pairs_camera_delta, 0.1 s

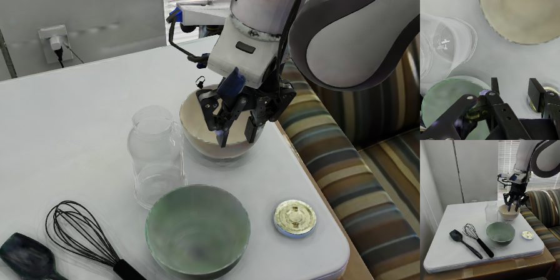R 38 -6 742, -14 66 74, 94 -14 30, 40. Camera 683, 0 -68 -74

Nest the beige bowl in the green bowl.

position x=+9 y=-8 z=+9 rotation rx=-0.6 ry=+0.9 rz=+0.9 grip=-1
